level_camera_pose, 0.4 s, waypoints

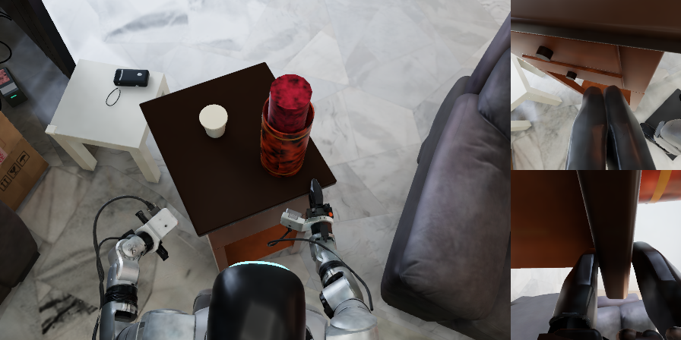R 149 1042 405, -8 10 99, 0 -99 10, 24. L -202 1054 316, 40 68 62, 66 25 -70, 0. Camera 1780, 0 92 40, 100 0 0
R537760351492510599500401510024 L450763329540568562566525430000

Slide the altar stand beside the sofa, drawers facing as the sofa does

R541761349486510599497401510000 L450763329540568562566525429000
